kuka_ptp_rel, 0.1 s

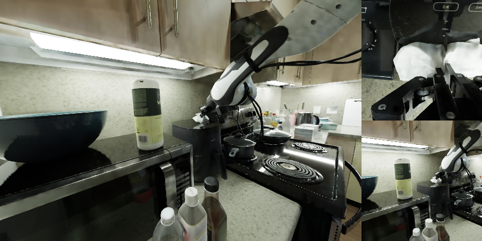R joints -4 14 -4 -115 6 179 -11, 756 -115 338, 75 -12 -65, 7 99 -10, 10. Camera 258 408 420, 81 -57 -15, -58 -81 -5

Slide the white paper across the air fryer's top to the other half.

PTP_REL {A1 0.09, A2 -0.03, A3 -0.08, A4 0.03, A5 0.06, A6 -0.06, A7 -0.11}
GRIP(0.0)
